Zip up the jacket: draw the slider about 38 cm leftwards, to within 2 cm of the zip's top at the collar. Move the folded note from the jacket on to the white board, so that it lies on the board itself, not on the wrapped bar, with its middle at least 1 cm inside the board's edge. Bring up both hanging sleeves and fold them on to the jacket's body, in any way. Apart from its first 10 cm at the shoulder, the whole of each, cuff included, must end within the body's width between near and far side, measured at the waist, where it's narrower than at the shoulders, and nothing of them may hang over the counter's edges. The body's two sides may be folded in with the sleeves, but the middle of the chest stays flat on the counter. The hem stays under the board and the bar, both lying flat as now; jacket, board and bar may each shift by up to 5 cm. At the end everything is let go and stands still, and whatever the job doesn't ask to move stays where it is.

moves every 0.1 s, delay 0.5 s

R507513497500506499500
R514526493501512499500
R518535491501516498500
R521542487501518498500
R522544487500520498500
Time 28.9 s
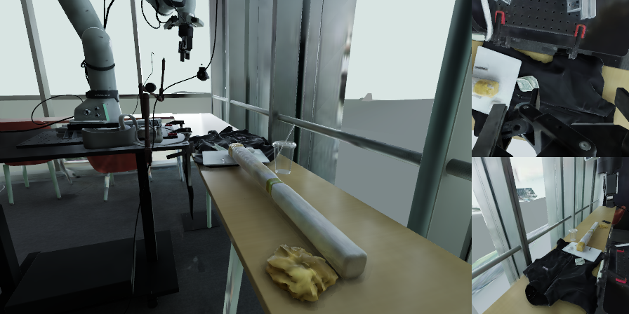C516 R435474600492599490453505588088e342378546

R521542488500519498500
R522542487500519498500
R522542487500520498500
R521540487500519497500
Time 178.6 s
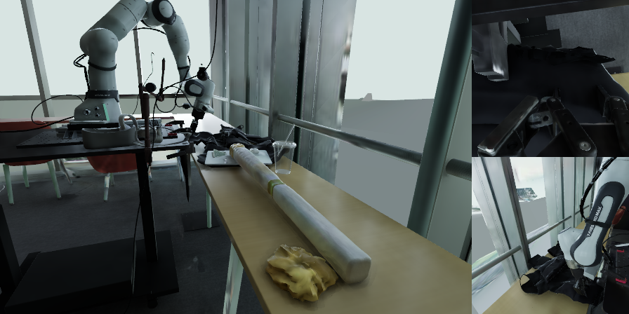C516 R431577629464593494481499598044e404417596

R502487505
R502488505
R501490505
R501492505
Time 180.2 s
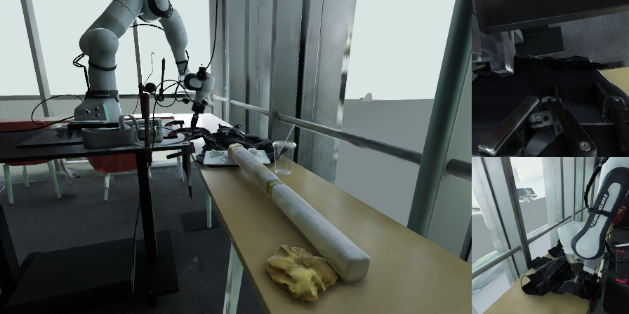C516 R433571629467594493483501599043e401412594

R501533506500499509490
R502536506501499508490
R503538505501499506490
R504540505502499506490
R505539505502499504490
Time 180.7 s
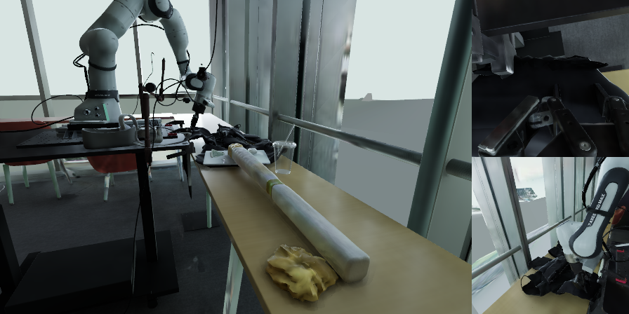C516 R433570629461592492484502599043e402413594

R505541505502499504490
R506543505502499504490
R506545505503499504490
R507545505503499504490
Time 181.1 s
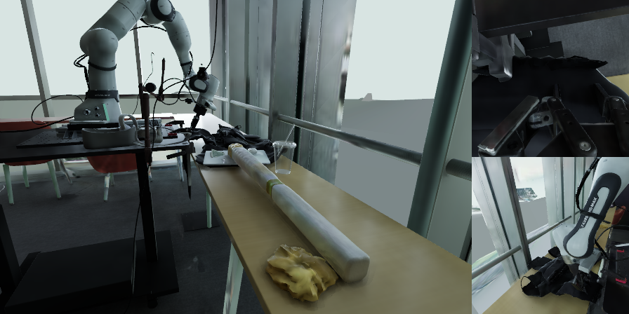C516 R432572629456589490484503599043e404417595

R507544505503499503490
R507542505503499502490
R507539505504499501490
R508537506504499500490
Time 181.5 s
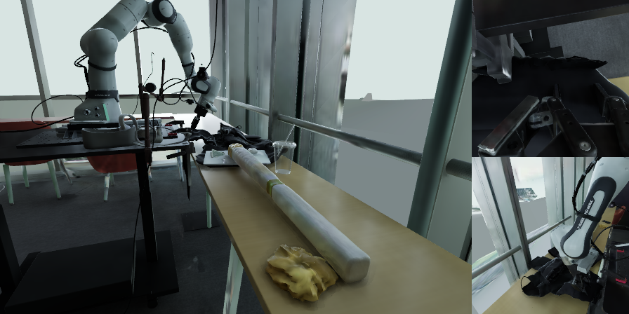C516 R432573629452587489484503599043e406419595

R509536506504499499490
R509535506504499499490
R509535506504499499490
R509535506504499499490
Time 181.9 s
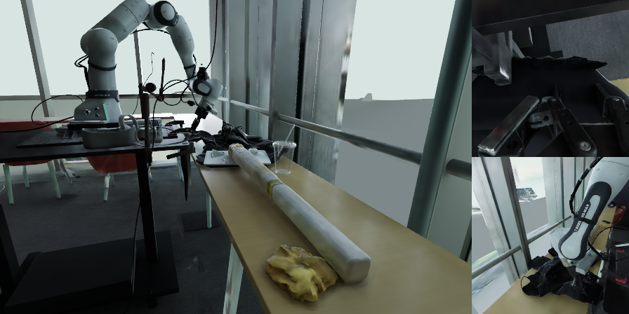C516 R431575629450586489484504599043e407421595

R509535506504499499490
R509535506504499499490
R509535506504499499490
R509535506504499499490
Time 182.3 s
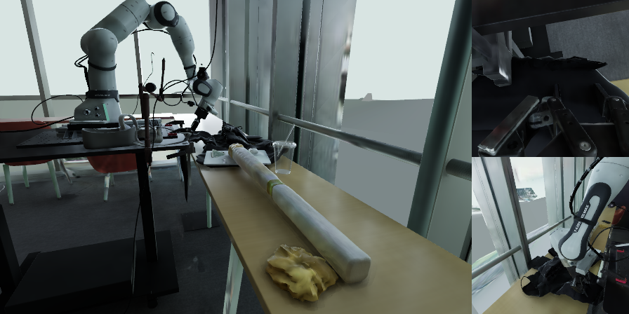C516 R431575629450586489484504599043e407422595

R509535506504499499490
R509535506504499499490
R500500500500500500490
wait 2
R499503500
R497507500
R495511500
R494512500
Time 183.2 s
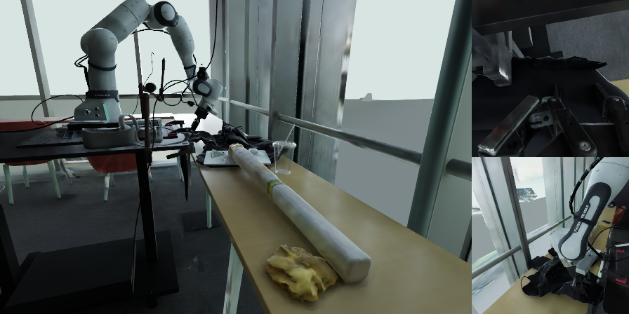C516 R431574629450586489484504599043e407421595

R493513500
R493513500
R493513500
R493513500
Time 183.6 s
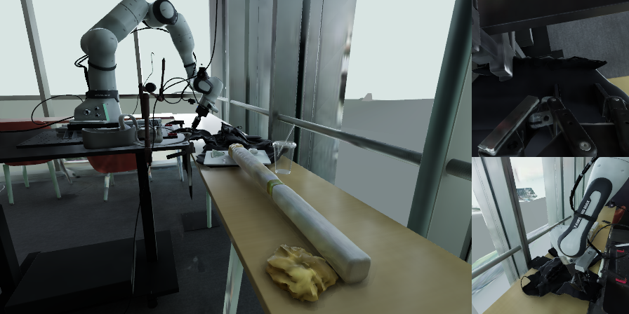C516 R433572629450586489484504599043e406420594

R493513500
R493513500
R495512501502500495490
R497511501504500488490
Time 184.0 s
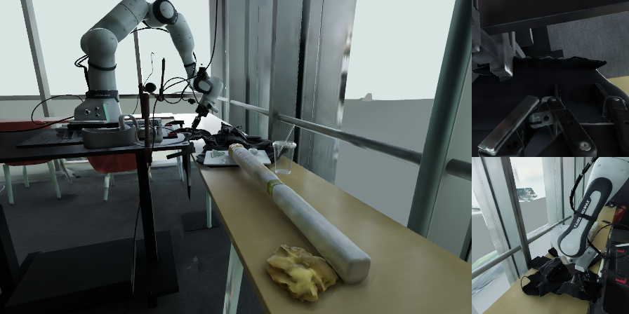C516 R433572629450586489484504599043e406419594

R499510502505499481490
R500509503506499478490
R502507504507498477490
R503506504507498477490
R505505504506498481490
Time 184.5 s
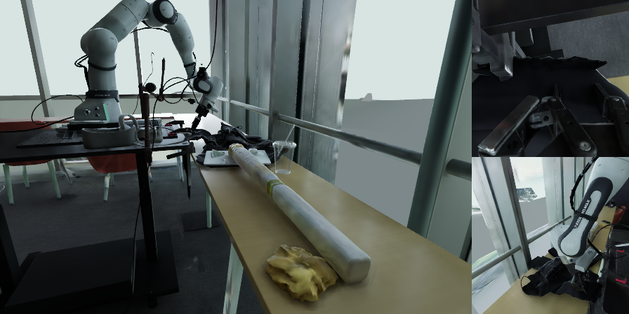C516 R433572629453588489484503599043e405418594

R506504505504498485490
R507504505503498489490
R510504505503498490490
R511504505503498490490
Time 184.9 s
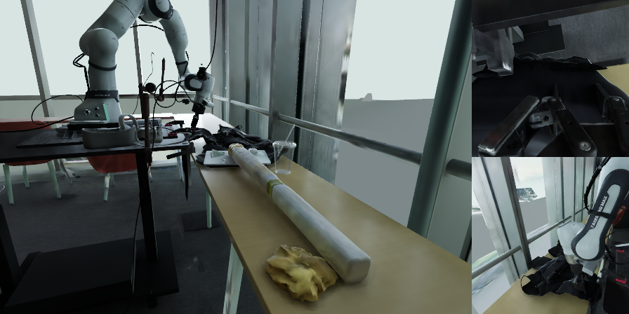C516 R434572630473596494485502599043e400412594

R512505505503498490490
R509505505502498492490
R507506505502498494490
R505507504501498496490
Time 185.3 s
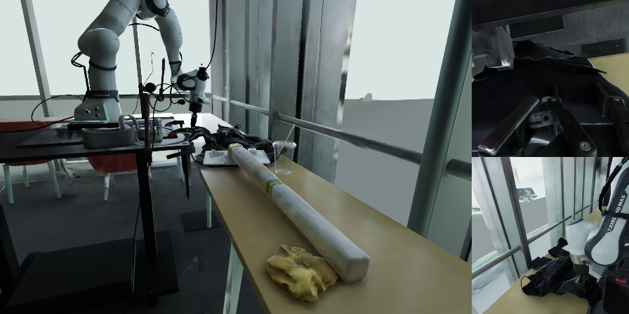C516 R436571630484599497485501599043e396409595

R505507504501498497490
R504507504501498497490
R504507504501498497490
R504507503501498497490
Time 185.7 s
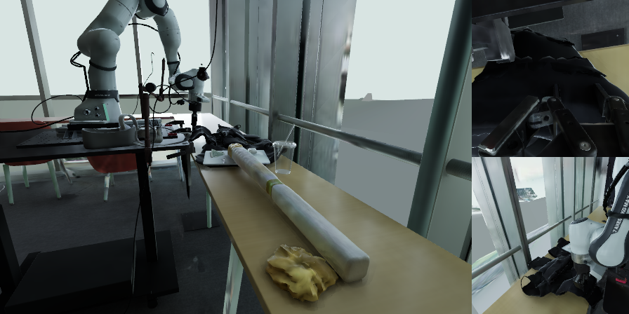C516 R437570630490599498485501599043e395408595

R503507503501498498490
R503507503
R502507503
R502507502
R502507502
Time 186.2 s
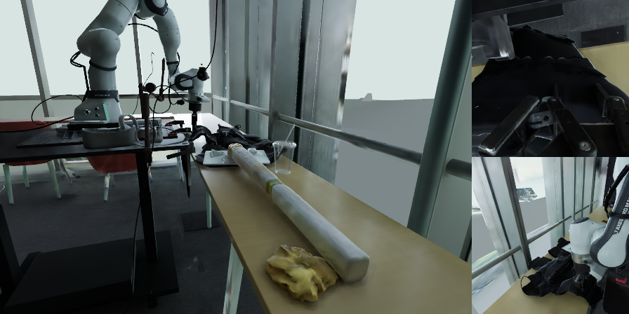C516 R438570631491600498485500599043e395408596

R502506501
R502506501
R502506501
R502506501
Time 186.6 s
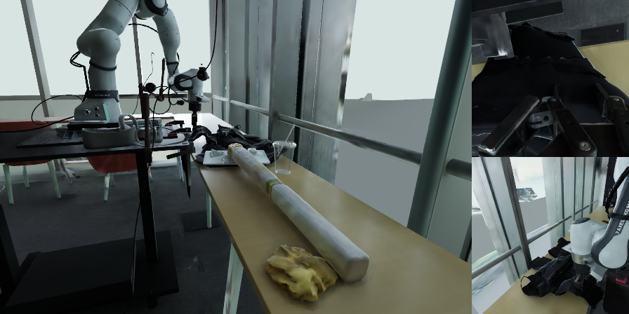C516 R438570631492600499485500599043e394409596

R502506501
R502506501
R502505501
R502504501
R502504500
R502503500
R501503500
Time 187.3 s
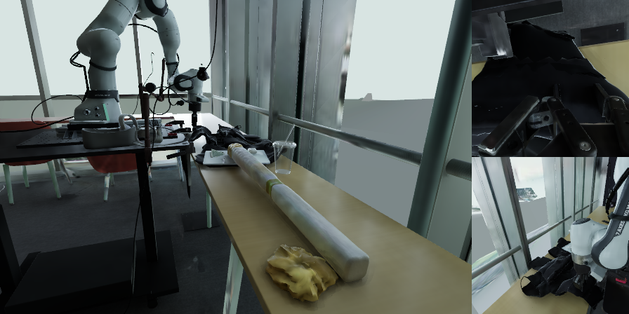C516 R438571631493600499484500599043e395409596

R501502500
R501502500
R501502500
R501501499
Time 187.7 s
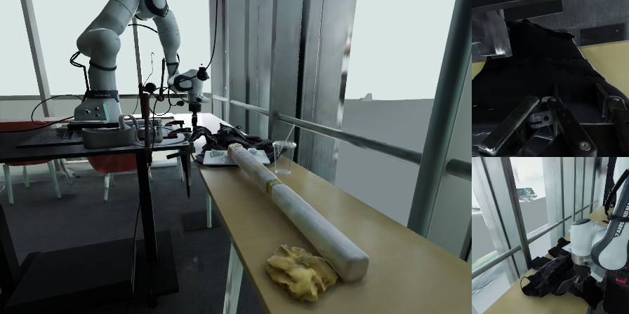C516 R438571631493600499483500599043e395409597

hold
hold
hold
hold
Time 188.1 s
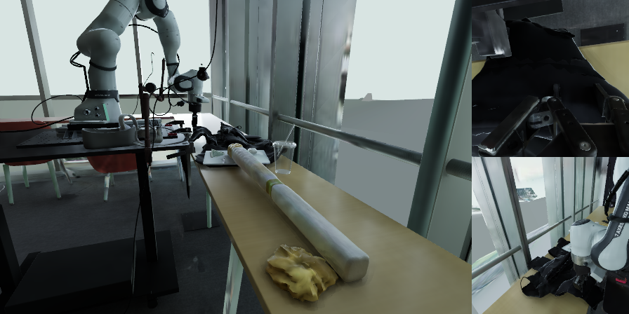C516 R438572631493600499483500599043e395410597

hold
hold
hold
hold
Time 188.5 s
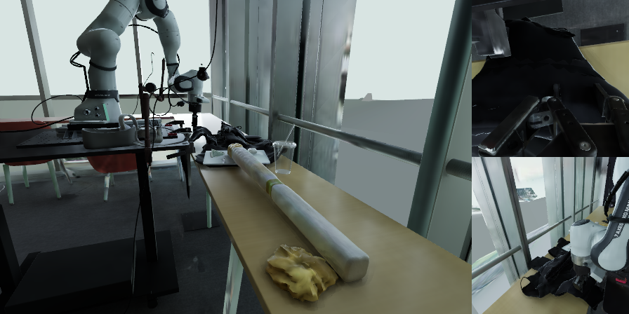C516 R438572632493600499483500599043e395410597

R506498500499500504490
R511496501498500507490
R516494502498500511490
R522493502498500512490
R526494503498500511490
R529495504498500511490
R529496504497501511490
R529498504496501512490
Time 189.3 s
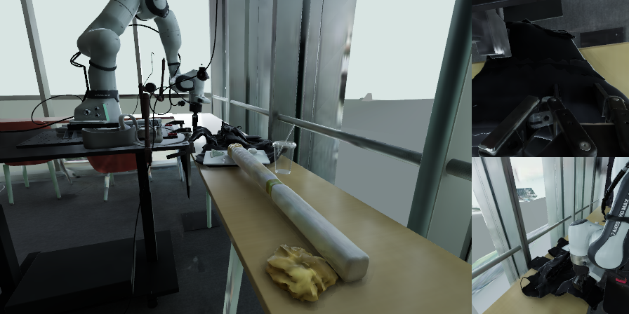C516 R438571632487599498483500599043e397410596

R523502502497501509490
R520504501496500509490
R518505500496500508490
R516505500496500508490
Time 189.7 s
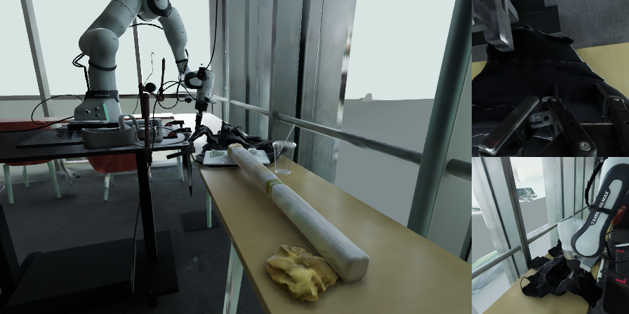C516 R443568632473596497483498598043e401412593

R514507499496500505490
R514508499496500505490
R515507500496500505490
R517507500496500505490
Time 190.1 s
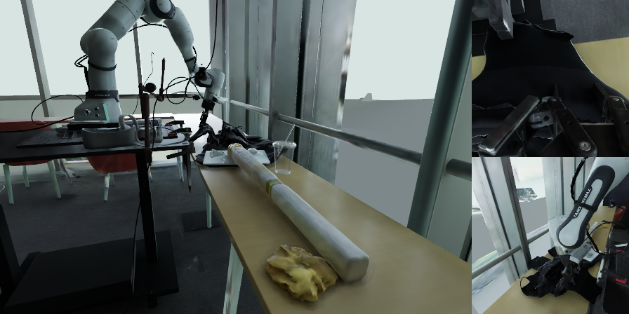C516 R448565634463593496483497599043e405416592

R519507500496500505490
R518508500496501502490
R517508500496501499490
R516508500496501497490
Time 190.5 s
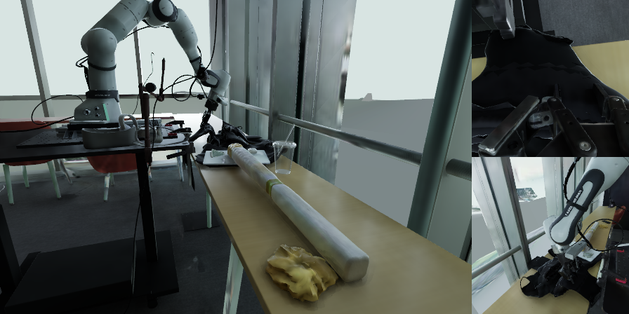C516 R449565634455589495483497598043e408419592

R514508499496501497490
R511508499496501497490
R509508498496501497490
R507508498496501497490
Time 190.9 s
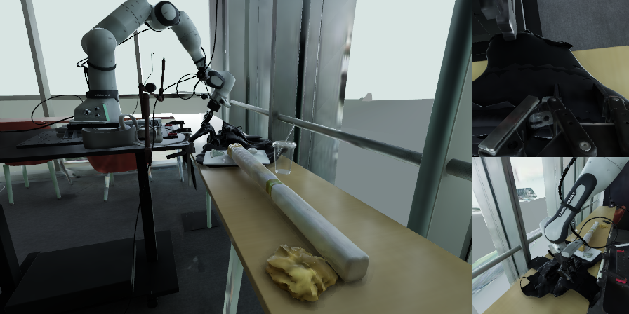C516 R450564634449586494482496598043e411423592

R506508498496501498490
R506508498496501498490
R506508498496501498490
R506508498496501498490
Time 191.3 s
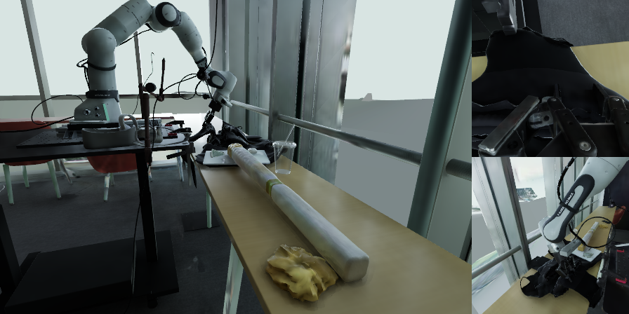C516 R452564634450586494482496598043e411424592

R505508498496502498490
R505508498496502498490
R505508498496502498490
R505508498496502498490
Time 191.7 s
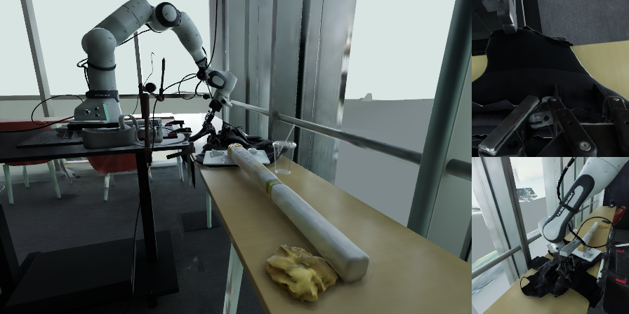C516 R452564634450586494482496598043e411424592

R505508498496502498490
R505508498496502498490
R505508498496502498490
R505508498496502498490
R501511497497501493490
R497514497498501487490
R494517497499501482490
R488518496499501479490
R484518496499501480490
R482517496499502481490
R483516496499502484490
R488512500500503484461
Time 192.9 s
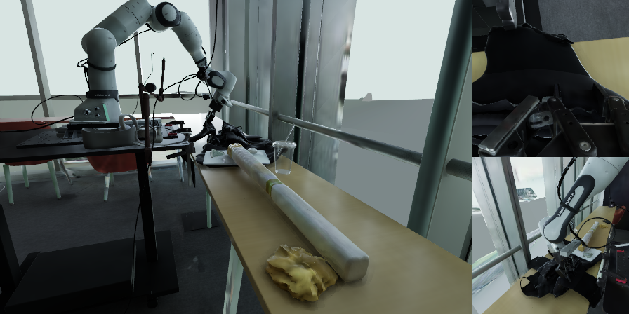C516 R453566635455589495481496598043e410422592

R491510501500502484466
R493506494499501485472
R494501488498501489479
R496497484498501493485
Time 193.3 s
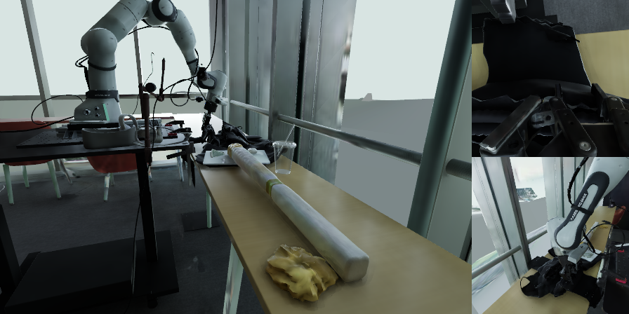C516 R449569633469595496480497598035e406417593

R498494483497501496490
R499492482497502497500
R498492483497502498500
R498492483497501498500
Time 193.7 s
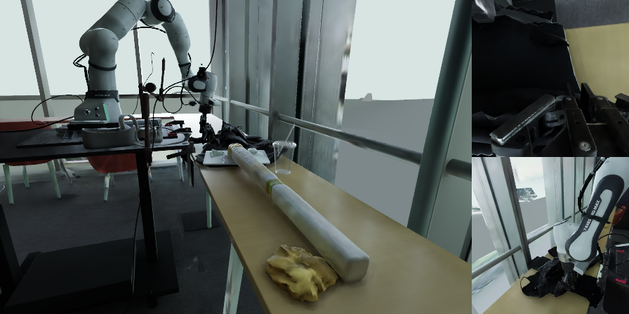C516 R447574638482598500480497598011e403417596

R497492484497501499500
R496493488
R495495493
R495498497
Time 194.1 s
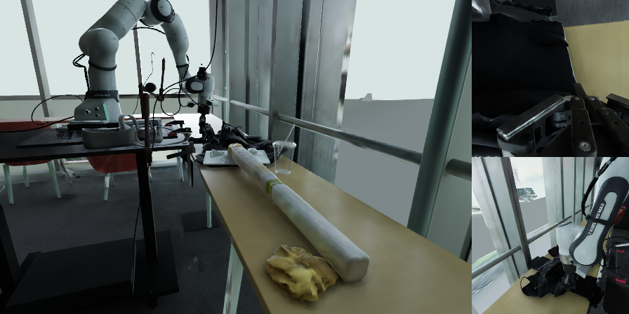C516 R447574637485599500481497598001e402416596

R496500500
R498502500
R500502500
R501502500
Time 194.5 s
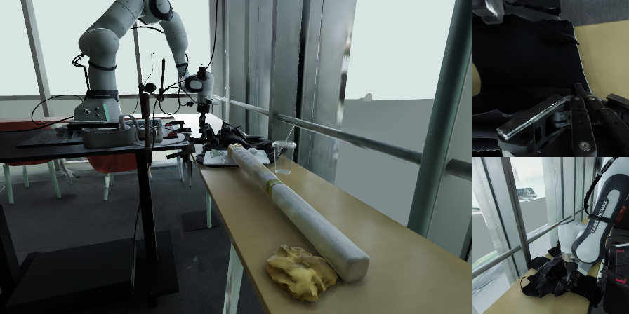C516 R447572634486599498482499598001e401414596

R501502501
R501502501
R501502501
R501502501
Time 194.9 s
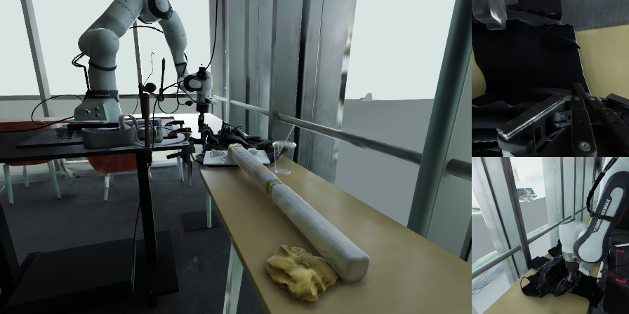C516 R446572633486599498482500598001e400413596

R501502501
R501502501
R501502501
R493500500500500501514
R484499499499499502505
R476498498499499504510
R469496497499499505500
R467493496499499507535
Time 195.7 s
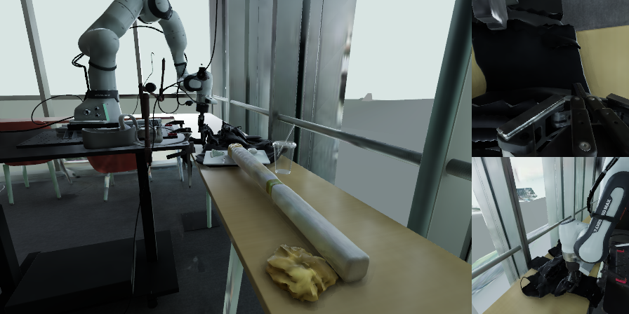C516 R446572633486599498481500598001e400413596

R467490496498500509528
R471488496498500509526
R479488497499501507516
R482489497500501506535
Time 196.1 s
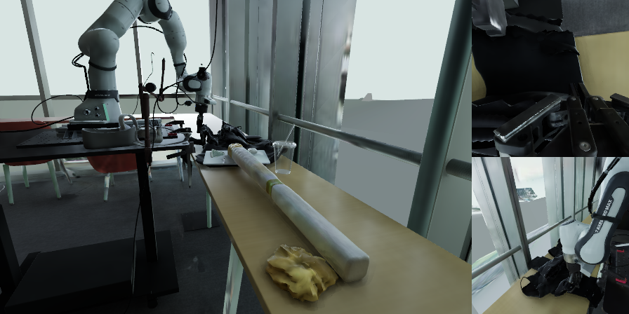C516 R442573633483599497481500598014e399413596

R483490497500501506528
R483491498501501506525
R483490498501501506516
R483490499501501507507
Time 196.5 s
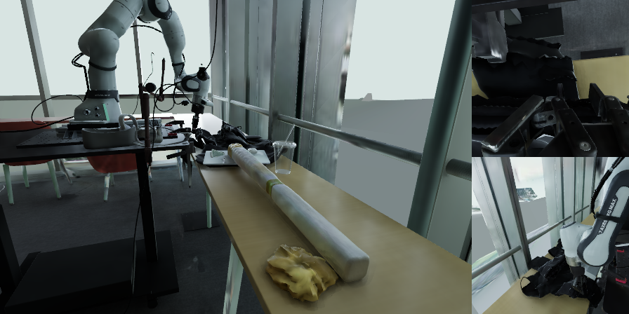C516 R435573632476597494480501598043e399413596

R483490499501501507500
R486490500501501506500
R490491502502501504500
R492492503502501503500
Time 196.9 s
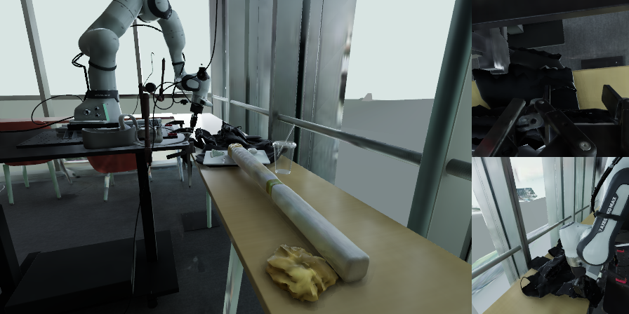C516 R432572632472596492480502598071e399412595

R494492503502501502500
R494492503502501502500
R494492503502501502500
R495493503
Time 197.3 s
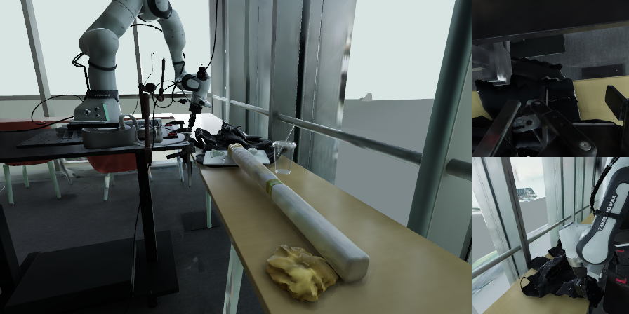C516 R429572630468594491480502598071e400412595

R496495501
R497497499
R498499498
R499500498
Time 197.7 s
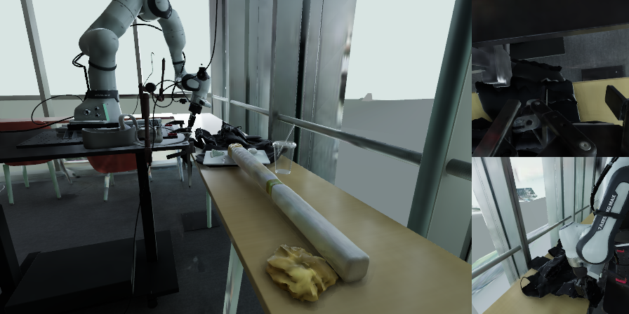C516 R428571631467594492480502598071e399411594

hold
hold
hold
hold
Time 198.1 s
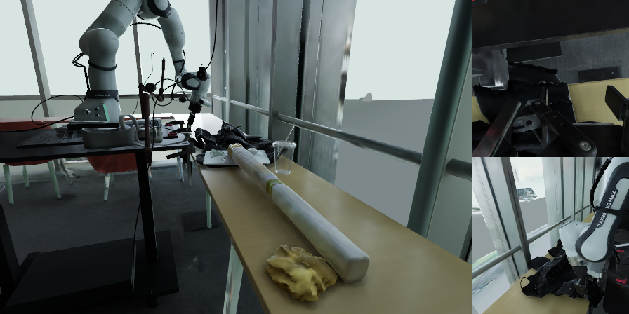C516 R427569632466594493481500598071e399410594

R497511496498498494495
R494521491496497489495
R491530487494495484492
R489536484492494481500
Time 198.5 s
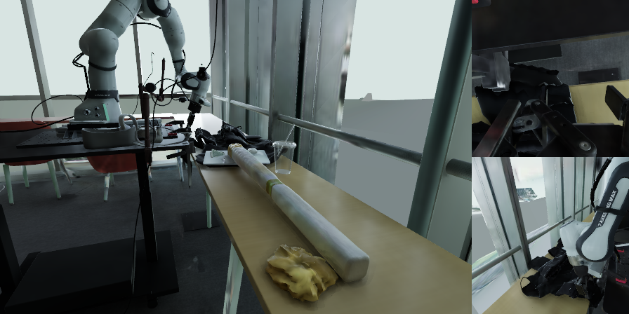C516 R427569631466594493481500598071e399410594

R492537486492495484495
R496537489494497487500
R502535492496499491500
R507533493497500494500
R509532494497500495500
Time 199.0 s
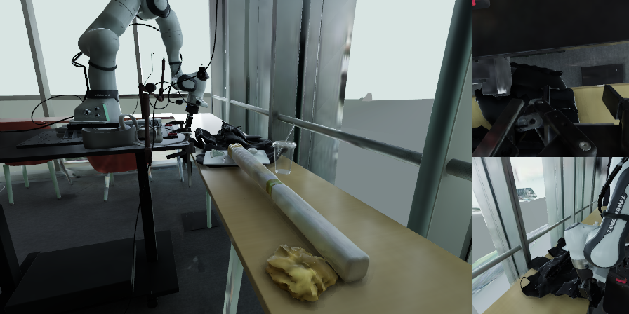C516 R424574628475596490477504597061e396411597

R509530497498500496500
R509526501499500496500
R509524502499500497500
R508522503
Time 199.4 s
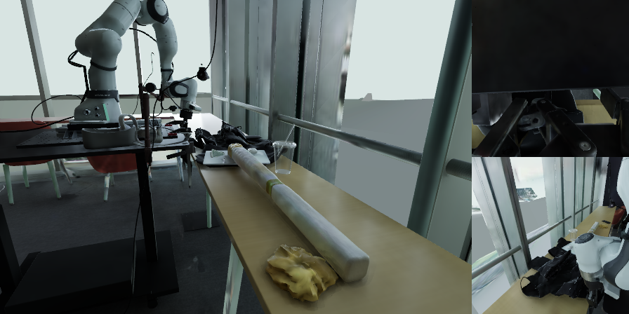C516 R420583625483597486475510596061e393416603

R507521504
R507521504
R506521504
R506521504
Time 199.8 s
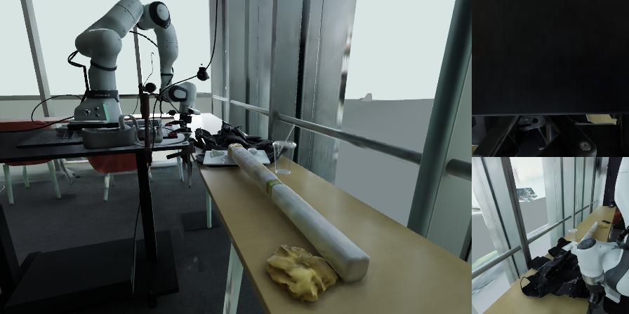C516 R420588623484597485475511596061e395420605

R506519504
R506516505
R506513505
R506511505
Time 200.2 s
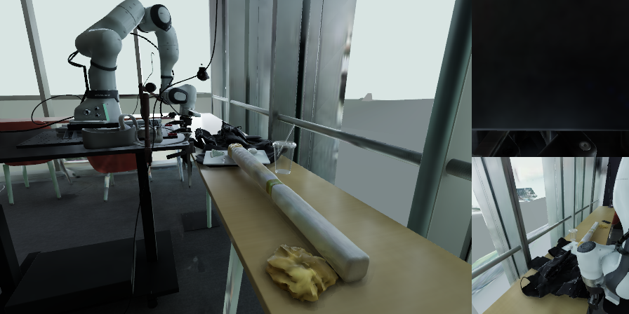C516 R420591623484597484475512596061e395422606

R506510505
R506510505
R505510504
R504508503
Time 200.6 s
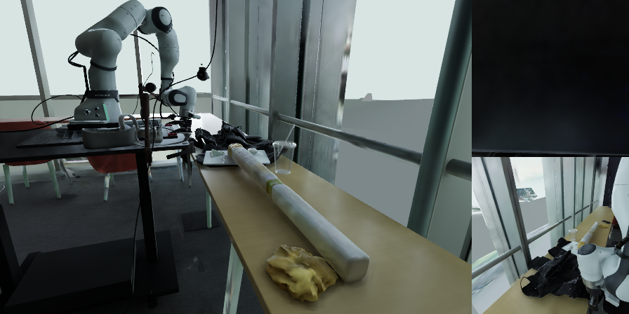C516 R420593622484597484475512596061e396424607

R503505503
R502502503
R501499503
R500498503
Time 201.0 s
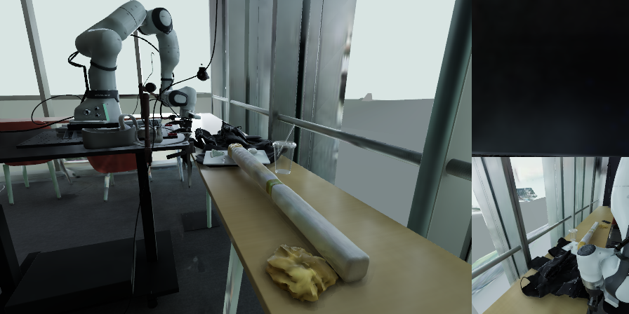C516 R421594623485598484476512596061e396425607

R500498503
R500498502
R500498502
R500498502
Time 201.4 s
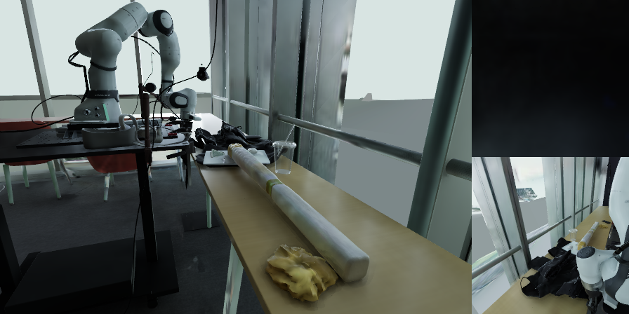C516 R422596623486598484476512596061e397427608

R500498502
R500498502
R500498502
R500498502
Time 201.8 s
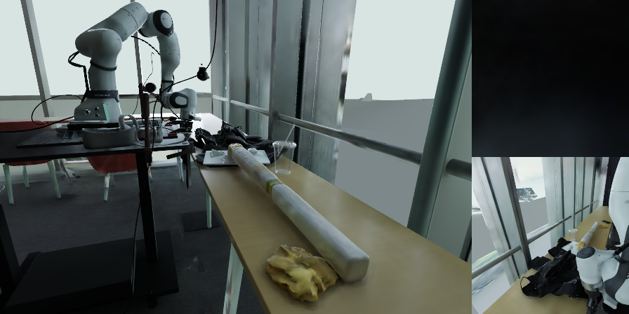C516 R422596623486598484476512596061e397427608

R500498501500500500460
R500498501500500500460
R500498502500500500460
R499498506501499500460
R498497510501499500462
R498497510501499500465
R498497511501500500468
